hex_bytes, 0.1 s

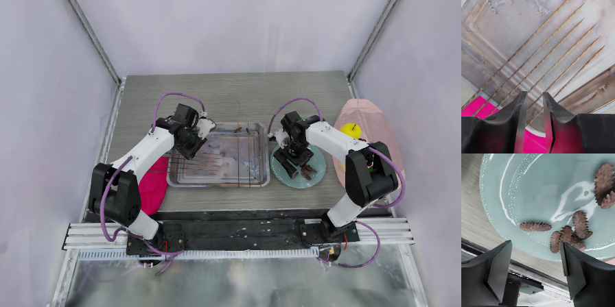R 235 886 402, -7 100 -1, 74 6 67, 60. L -163 842 450, 21 93 30, 71 7 -70, 17. Camera 941, -1 88 47, 100 1 0

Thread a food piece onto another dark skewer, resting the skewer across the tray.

8008008007FD7F57FC4CE7A07677DE7A77F18CCC9E
